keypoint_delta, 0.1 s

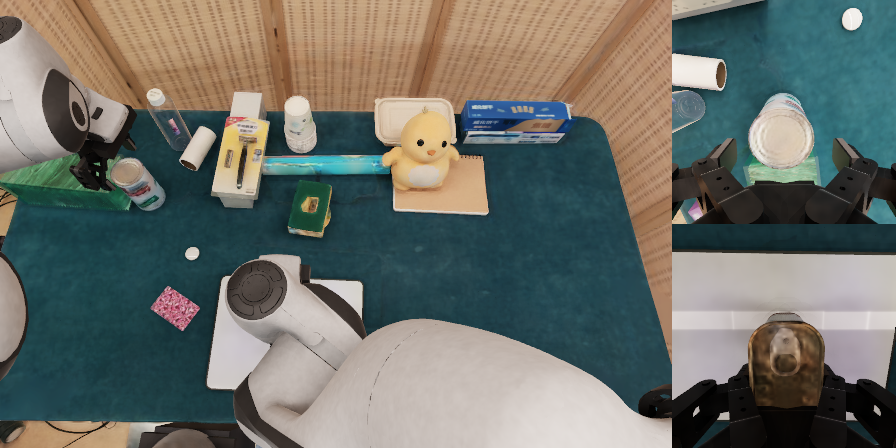R -78 773 102, 1 100 0, 100 -1 -2, 44. L -414 710 402, 0 100 -1, -24 -1 -97, 85. Camera 856, 1 93 37, 100 -1 0

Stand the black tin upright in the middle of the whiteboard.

R494509503538500499458501500 L500500500500500500500500500
